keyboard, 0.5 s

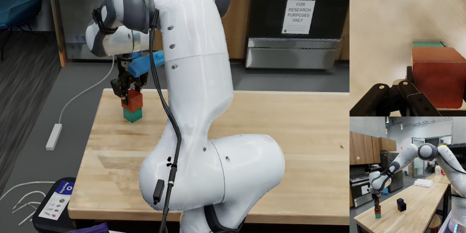R -138 768 1169, 0 100 -1, -70 0 -71, 51. Camera 844, 0 58 81, 100 0 0

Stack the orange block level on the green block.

> x32
